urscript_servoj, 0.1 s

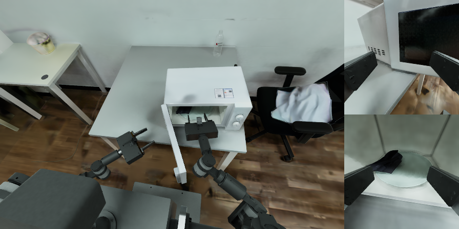R joints 121 -80 31 99 -22 -59 -122, 612 -177 879, 91 24 -34, 25 -97 0, 86. L joints -71 -76 138 -113 76 1 -72, 457 73 874, 67 -75 0, -75 -67 0, 86. Torso joints 504. Base. Camera 129 -187 1642, 53 17 -83, 18 -98 -9
servoj([2.1199, -1.3914, 0.5331, 1.7245, -0.3856, -1.0369, -2.1340]) # right
rq_move(0) # right
servoj([-1.2459, -1.3256, 2.4053, -1.9741, 1.3302, 0.0159, -1.2482]) # left
rq_move(0) # left
set_torso([0.504])
set_base([0.000, 0.000, 0.0000])

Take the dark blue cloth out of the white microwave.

servoj([2.1414, -1.4164, 0.5322, 1.6617, -0.3862, -1.0150, -2.1262]) # right
rq_move(1) # right
set_base([0.000, 0.000, -0.0012])
